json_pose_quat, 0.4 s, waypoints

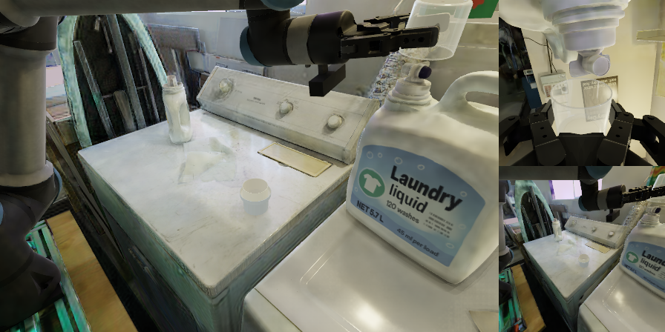R 577 -482 378, 13 -98 12, 98 14 13, 60. Camera 153 -600 421, 56 63 -54, 73 -68 -4
{"arm": {"position": [0.577, -0.482, 0.378], "rotation": [0.594, 0.470, 0.467, -0.456], "gripper": 0.060}}

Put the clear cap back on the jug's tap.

{"arm": {"position": [0.582, -0.480, 0.365], "rotation": [0.593, 0.473, 0.466, -0.455], "gripper": 0.020}}
